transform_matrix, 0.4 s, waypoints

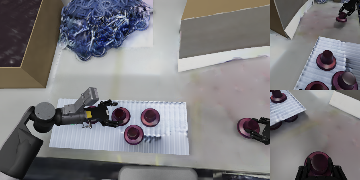R 321 -339 94, 47 63 -62, 80 -60 -1, 41. L 360 153 109, 25 -75 -61, -94 -33 1, 69. Camera 124 -2 860, 40 11 -91, 4 -99 -10
right matrix: 0.377 0.797 0.473 0.321 0.489 -0.605 0.628 -0.339 0.786 -0.005 -0.618 0.094; gripper: 0.041
left matrix: 0.209 -0.944 0.254 0.360 -0.577 -0.329 -0.747 0.153 0.789 0.010 -0.614 0.109; gripper: 0.069

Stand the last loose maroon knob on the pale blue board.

right matrix: 0.280 0.894 0.350 0.306 0.553 -0.448 0.703 -0.230 0.785 -0.003 -0.620 0.124; gripper: 0.000
left matrix: 0.203 -0.944 0.260 0.340 -0.582 -0.329 -0.743 0.215 0.787 0.000 -0.617 0.159; gripper: 0.070
